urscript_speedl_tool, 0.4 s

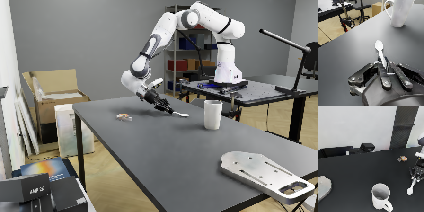R 70 394 1361, 80 52 -30, -38 5 -93, 12. Camera 417, 0 26 97, 100 0 0

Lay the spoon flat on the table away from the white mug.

speedl(in_tool([0.000, 0.001, 0.001, -0.01, 0.01, 0.00]), a=5)
rq_move(255)
